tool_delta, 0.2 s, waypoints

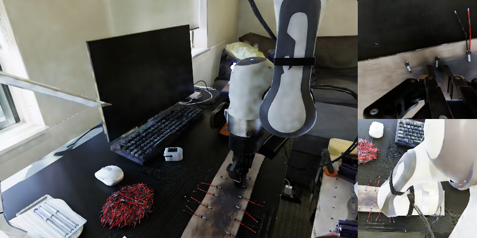R 153 477 556, 0 100 -1, -62 -1 -78, 16. Camera 497, -2 44 90, 100 5 0

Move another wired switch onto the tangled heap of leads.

R501500490500500500501
